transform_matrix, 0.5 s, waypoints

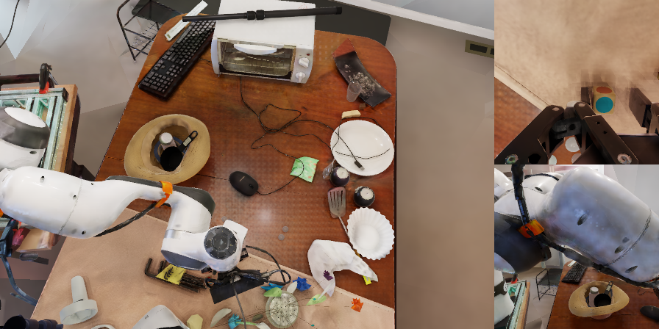R 613 -380 18, -2 3 -100, -96 -27 1, 45. Camera 660 -554 1078, 4 43 -90, 100 -8 0
matrix: 0.267 -0.964 -0.017 0.613 -0.963 -0.267 0.031 -0.380 -0.034 0.009 -0.999 0.018; gripper: 0.045

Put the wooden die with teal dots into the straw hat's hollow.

matrix: 0.284 -0.959 -0.005 0.618 -0.959 -0.284 0.008 -0.384 -0.009 0.003 -1.000 0.013; gripper: 0.005
